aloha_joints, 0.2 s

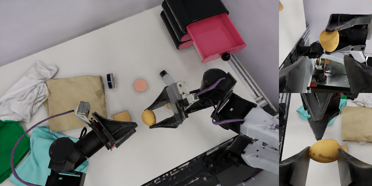R joints 19 63 32 18 -61 -10, 226 -72 208, 16 98 -11, 99 -16 -3, 47. L joints -32 82 33 40 43 -83, 228 -7 198, 24 -96 -12, 4 -12 99, 63. Camera 145 7 751, 29 -14 -95, -44 -90 0
[-0.563, 1.438, 0.568, 0.696, 0.749, -1.445, 0.75, 0.323, 1.105, 0.564, 0.312, -1.061, -0.169, 0.55]

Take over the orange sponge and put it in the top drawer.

[-0.272, 1.139, 0.496, 0.272, 0.969, -1.203, 0.75, 0.091, 1.038, 0.657, -0.085, -1.083, -0.287, 0.43]
